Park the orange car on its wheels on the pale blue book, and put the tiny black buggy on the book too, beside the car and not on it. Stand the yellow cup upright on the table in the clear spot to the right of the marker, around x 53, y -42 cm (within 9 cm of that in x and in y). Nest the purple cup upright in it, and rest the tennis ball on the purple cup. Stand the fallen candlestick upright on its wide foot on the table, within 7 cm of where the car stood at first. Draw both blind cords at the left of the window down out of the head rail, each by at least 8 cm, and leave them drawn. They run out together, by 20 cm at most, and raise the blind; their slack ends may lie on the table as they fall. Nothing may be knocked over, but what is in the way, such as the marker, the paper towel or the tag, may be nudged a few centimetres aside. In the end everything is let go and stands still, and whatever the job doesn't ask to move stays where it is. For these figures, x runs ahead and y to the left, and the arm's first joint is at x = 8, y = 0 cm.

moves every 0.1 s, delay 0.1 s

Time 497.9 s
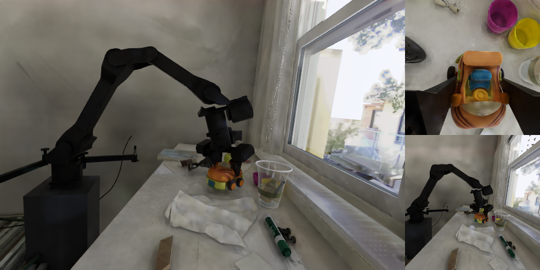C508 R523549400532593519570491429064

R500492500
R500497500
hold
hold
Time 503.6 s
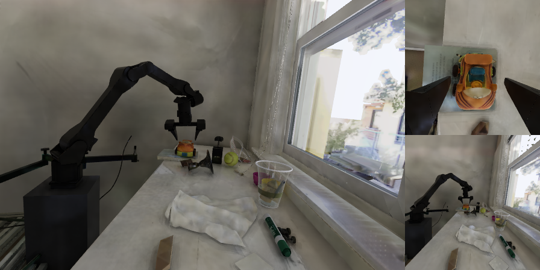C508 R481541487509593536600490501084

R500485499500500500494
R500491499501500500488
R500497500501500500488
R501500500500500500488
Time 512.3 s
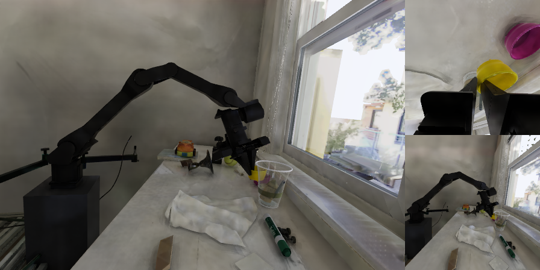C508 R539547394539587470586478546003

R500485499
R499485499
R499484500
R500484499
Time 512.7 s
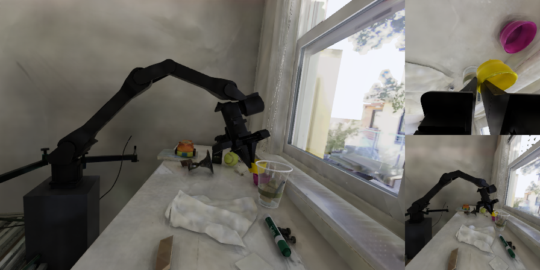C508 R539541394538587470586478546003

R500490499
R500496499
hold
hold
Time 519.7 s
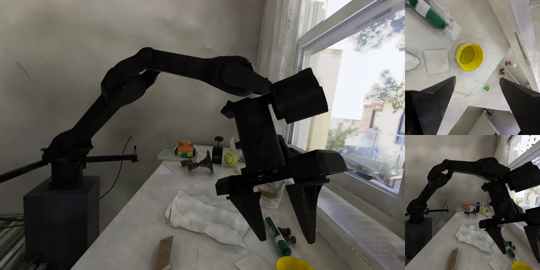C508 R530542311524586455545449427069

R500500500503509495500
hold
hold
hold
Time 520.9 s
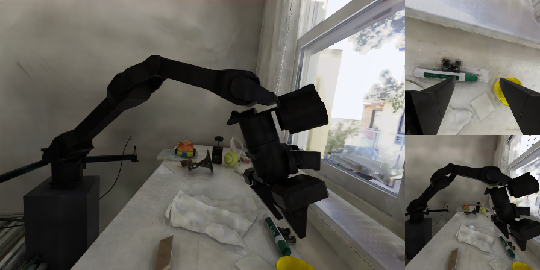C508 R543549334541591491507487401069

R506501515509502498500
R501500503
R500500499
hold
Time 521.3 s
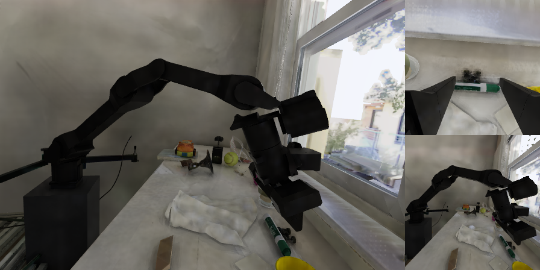C508 R545550340543590502503500400069

hold
hold
hold
R501506501
R502512501501500500500
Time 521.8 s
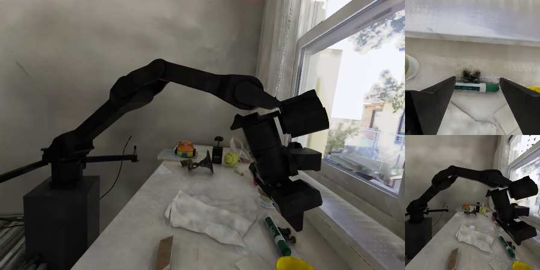C508 R545550340544590501503500400069

R501510500
R501511500
R502512500
R501509500
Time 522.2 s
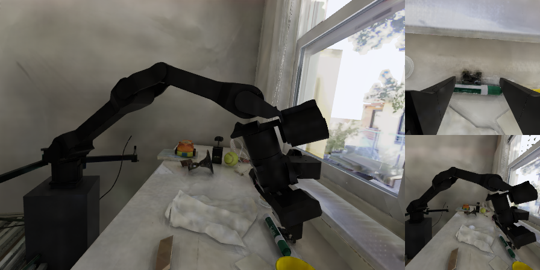C508 R546554340543590502503501400069

R501509500
R503510500
R503507500
R501507500
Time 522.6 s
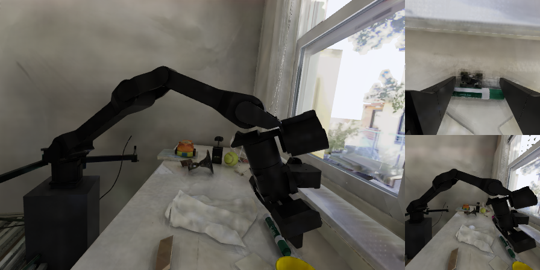C508 R547558340543590502503501400069

R502506500
R502505499
R501505500
R501502500500500500495
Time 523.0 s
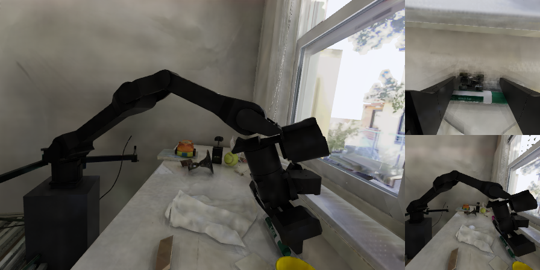C508 R547561340543590502503501400069

R500500500500500500495
R500500500500500500490
R500501500501500500490
R500500500501500500490
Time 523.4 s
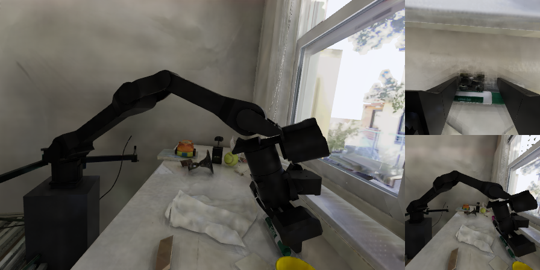C508 R547561340543590502503501400055

R500500501500500500490
R500500500500500500490
R500500499500500500490
R500500499500500500490
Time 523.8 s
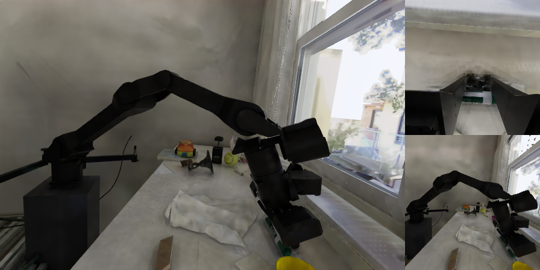C508 R547561340543590502503501400038

R500500500500500500490
R500500500500500500490
R500500500500500500490
R500500500500500500495
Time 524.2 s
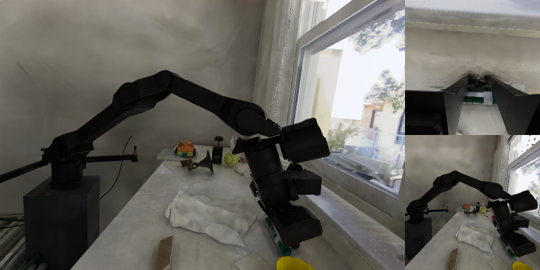C508 R547561340543590502503501400034

R500500500500500500495
R499495500500500500495
R498490500500500500505
R497487500
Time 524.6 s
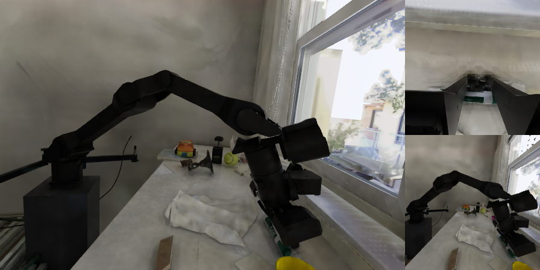C508 R547561340543590503503501400034

R498485500
R498485500
R498486500
R498486500
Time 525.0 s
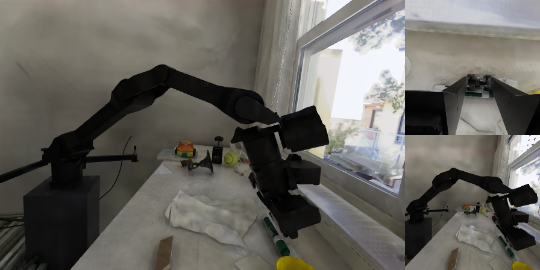C508 R546555340543590502503501400034

R498487500
R499491500
R500495500
hold
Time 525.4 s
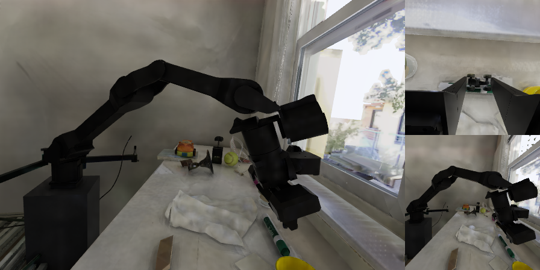C508 R545552340543590502503501400034

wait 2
R499486510
R495454535500499500500
R485421562500497499500
R472404576500496498500
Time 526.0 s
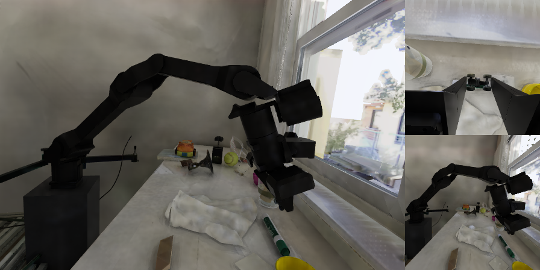C508 R543541349543590503504501400035

R464413569500496498500
R469443546
R485477519
R497496503
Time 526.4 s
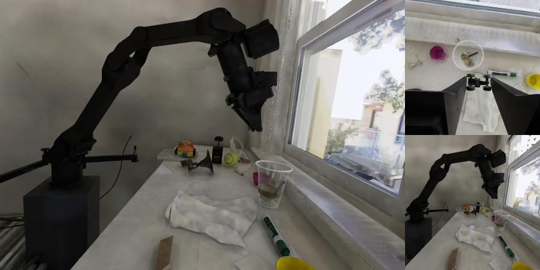C508 R532511372545589505509501400035

hold
hold
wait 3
R501502504
R500504519500498500500
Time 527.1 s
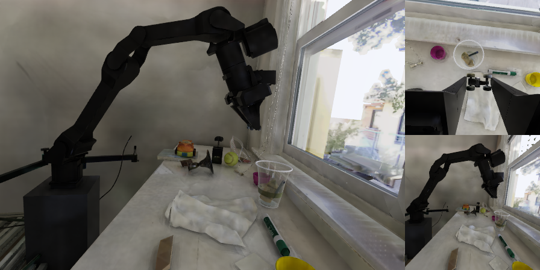C508 R532511373544589505508501400035

R497508539501497501500
R494510557501496502500
R488514571501495502500
R479518581500494502500
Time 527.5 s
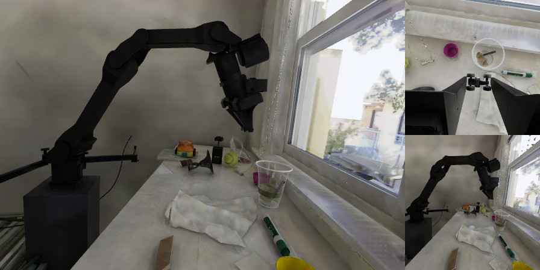C508 R530514390542590507513502401035

R468521588500494502500
R458523589500493501500
R447525587500493501500
R438527580500493501500
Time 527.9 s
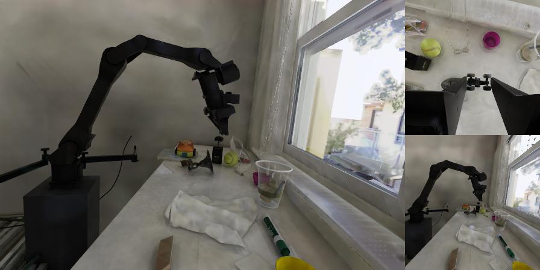C508 R516523424539591511522502403035

R431527570500493500500
R428527559500493500500
R428526547501493499500
R432524535501493499500
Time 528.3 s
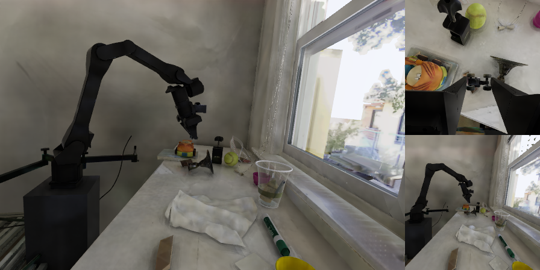C508 R488533451538591514532501405035

R439521524501494499500
R451517515501496499500
R464512509501497499500
R479507504
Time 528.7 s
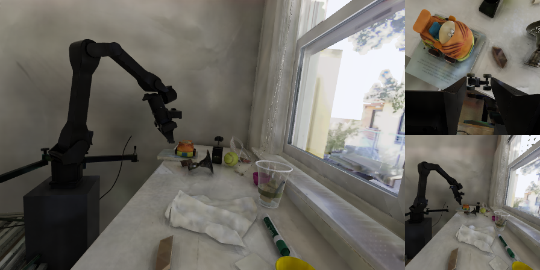C508 R466541461538591518539502408035

R492502501
hold
hold
hold
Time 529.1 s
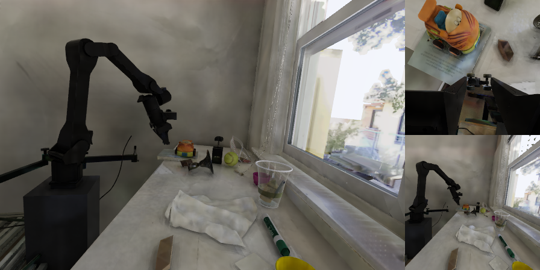C508 R462542461538590519540502408035

hold
R500503511
R501512534
R498521552
R496521546
R497511522
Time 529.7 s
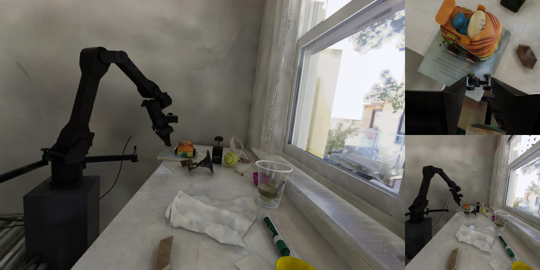C508 R462548475538590519540502409035

R500503505
hold
hold
hold
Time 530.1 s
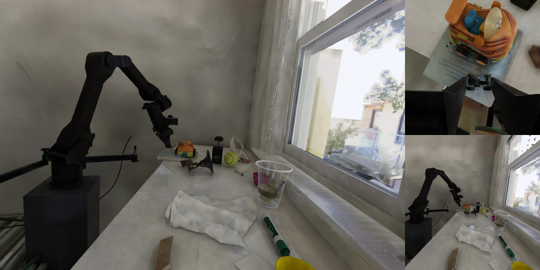C508 R461549478538590519540502408035

hold
R500507499
R500513500
R499510500
R499509500
R500510500
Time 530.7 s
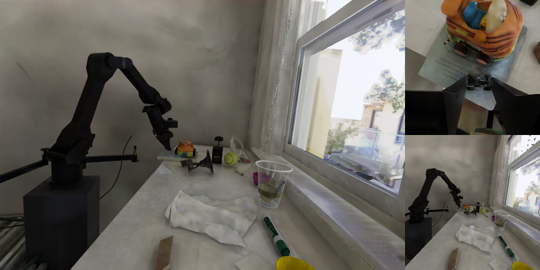C508 R462553478538590519540502408035

R500508500
R500506500
R499506500
R499506499
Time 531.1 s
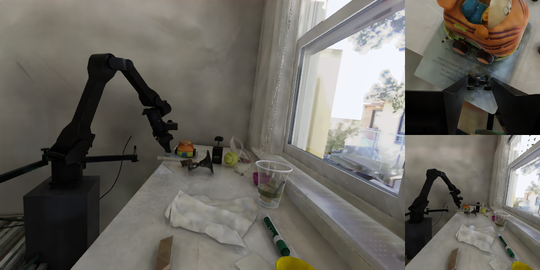C508 R462556478539590519540502408035

R500504499
R499502500500500500518
R499501500500500500518
R499501500500500500511
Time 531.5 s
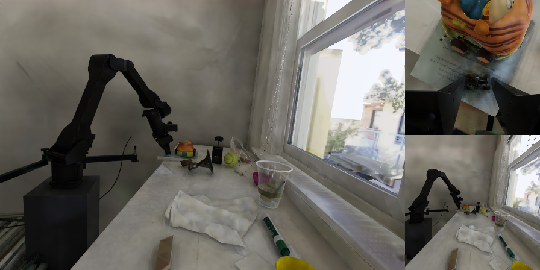C508 R462557478539590519540502408048

hold
hold
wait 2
R499494499500500500495
R498488498500500500495
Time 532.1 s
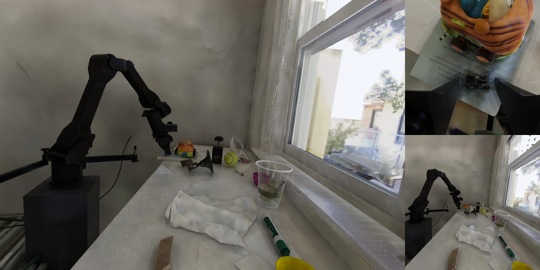C508 R461557478539590519540502408051

R498490499
R499490500
R498488500
R498490500
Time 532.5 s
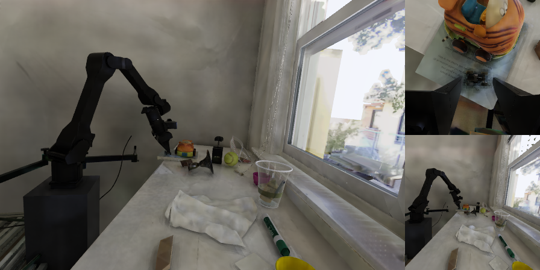C508 R461553477538590518540502408048

R499490499
R498488499
R498491500
R499496501
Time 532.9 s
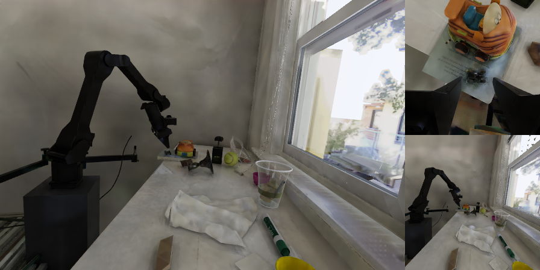C508 R460549477539590519540502408048

hold
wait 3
R507499489501501499500
R520497464502504496500
R527498443503507493500
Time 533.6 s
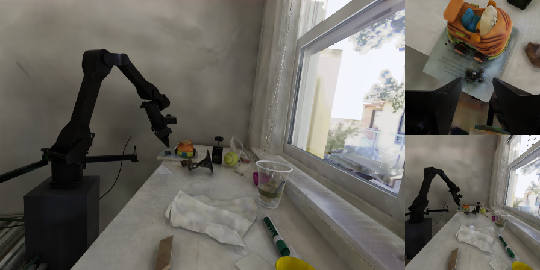C508 R462548474540590519539503408048

R520500450502506494500
R508500476501503497500
R501499495
hold
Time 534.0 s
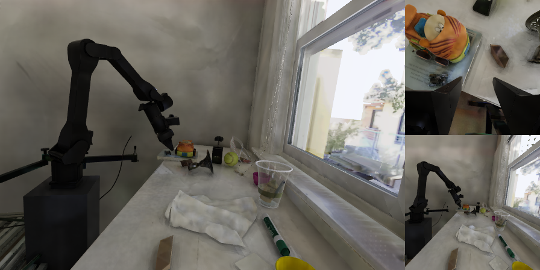C508 R468548459547586519533502406048

hold
hold
R508500493501502498500
R527499475502506494500
R545498453502510489500
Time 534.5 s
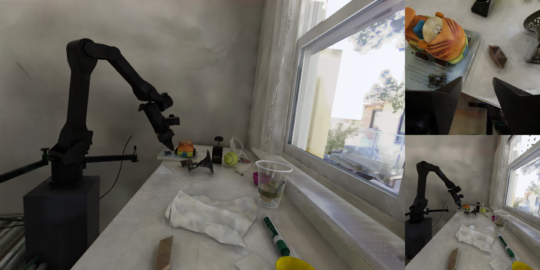C508 R470547457549585519531503405048

R551497436501513486500
R543496435500513486500
R526496454500509491500
R510498480500504496500
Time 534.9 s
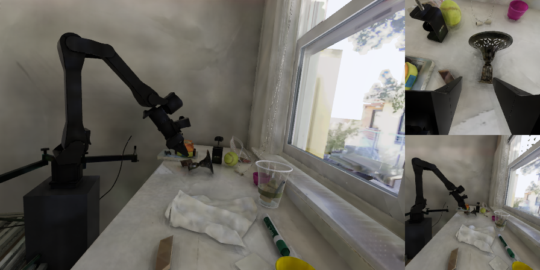C508 R488546434565575511516500401048

R502500496
hold
hold
hold
